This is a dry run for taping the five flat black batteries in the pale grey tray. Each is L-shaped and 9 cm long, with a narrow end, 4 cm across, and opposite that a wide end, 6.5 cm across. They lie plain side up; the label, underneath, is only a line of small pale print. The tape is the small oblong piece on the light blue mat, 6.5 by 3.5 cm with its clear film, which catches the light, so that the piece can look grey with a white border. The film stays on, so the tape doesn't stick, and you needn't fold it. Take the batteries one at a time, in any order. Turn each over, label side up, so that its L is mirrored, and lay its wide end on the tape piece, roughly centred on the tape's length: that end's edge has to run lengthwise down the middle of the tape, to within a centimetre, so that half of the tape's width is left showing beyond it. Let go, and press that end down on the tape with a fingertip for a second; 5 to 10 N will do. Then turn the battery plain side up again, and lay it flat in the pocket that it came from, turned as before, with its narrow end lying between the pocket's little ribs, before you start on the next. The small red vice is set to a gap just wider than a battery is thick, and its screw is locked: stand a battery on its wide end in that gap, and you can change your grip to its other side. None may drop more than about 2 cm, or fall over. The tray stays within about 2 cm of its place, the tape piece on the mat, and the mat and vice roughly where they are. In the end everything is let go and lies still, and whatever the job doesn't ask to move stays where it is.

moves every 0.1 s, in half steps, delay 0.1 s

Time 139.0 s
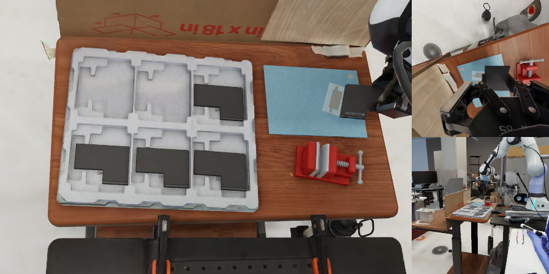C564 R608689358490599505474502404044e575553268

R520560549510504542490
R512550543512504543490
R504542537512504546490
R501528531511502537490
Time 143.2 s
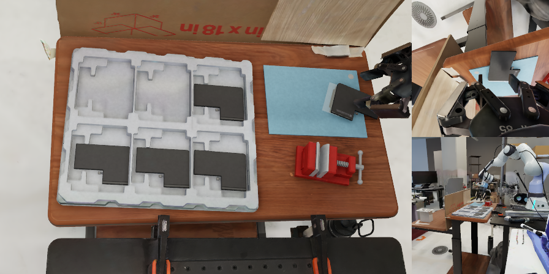C564 R607703371451585517471502404057e597574275

R469500516494504498500
R481502511494504498500
R485504509494506498500
R488504508494506498500
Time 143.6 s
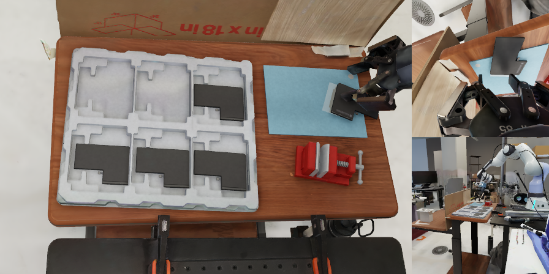C564 R602703373451586516471501404057e595574277

R487506510494506498500
R486508512494504498500
R486510512494504498500
R492510509496504499500
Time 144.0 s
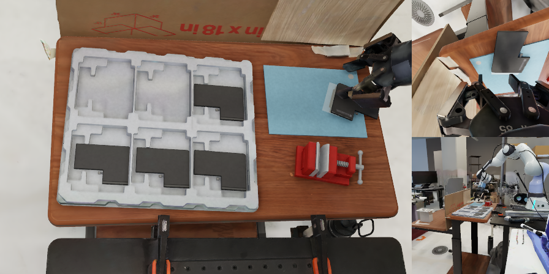C564 R600703374451586516471501404057e594574277

R498510506496504499500
R502510504496504499500
R502508504496504499500
R502508504497504497500
R502506504497504497500
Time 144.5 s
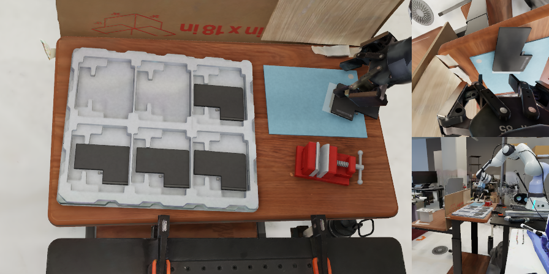C564 R599704375451586515471500404057e594574278

R503506503
R502506501
R503504500
R503504500
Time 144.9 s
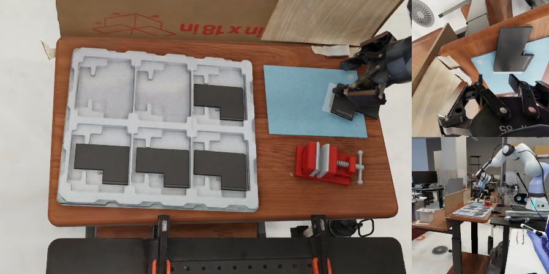C564 R599704376452586516469500405057e593575278

R503502497
R504502495
R504500495
R504500495
hold
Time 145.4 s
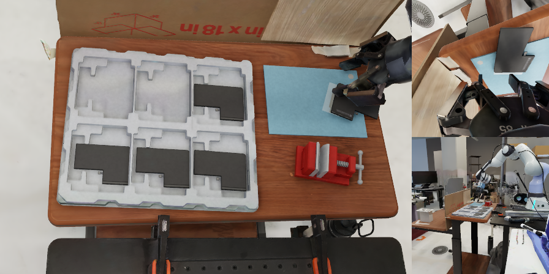C564 R599705375452586515469500405057e593575279

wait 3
R501502498
R505506497
R505512497
R503516497
